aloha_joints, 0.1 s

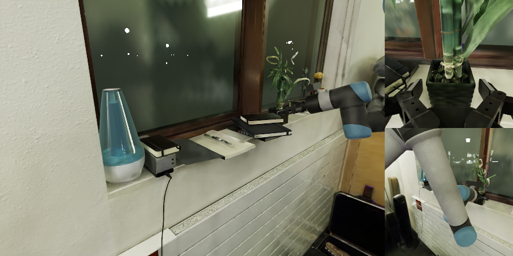R joints -216 -38 108 -222 -52 -19, 724 -170 56, 92 10 -38, 10 -99 0, 85. Camera 239 743 288, 74 -60 -30, -64 -77 -2
[-3.768, -0.659, 1.886, -3.867, -0.905, -0.326, 1.00]

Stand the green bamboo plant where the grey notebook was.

[-3.870, -0.832, 2.105, -3.872, -0.816, -0.394, 1.00]
